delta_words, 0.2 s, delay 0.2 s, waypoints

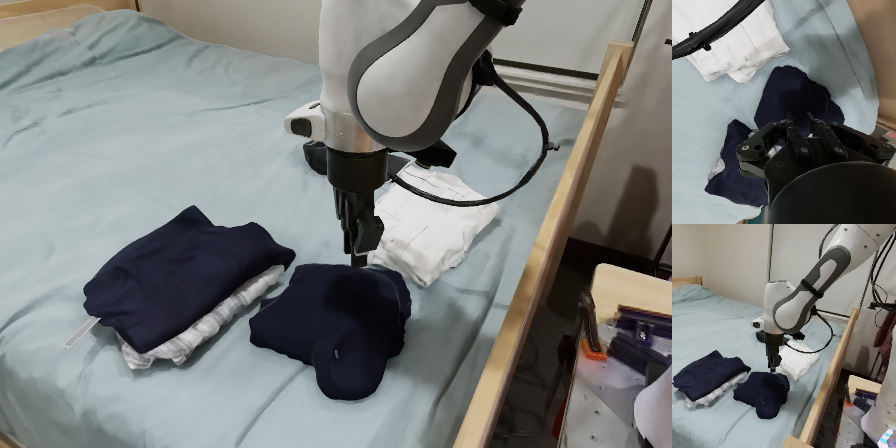R 27 412 545, 1 100 0, 29 0 -96, 28. Camera 534, 0 56 83, 100 0 0

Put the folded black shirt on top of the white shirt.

R down 26 near 1 tipaway 0 close 1
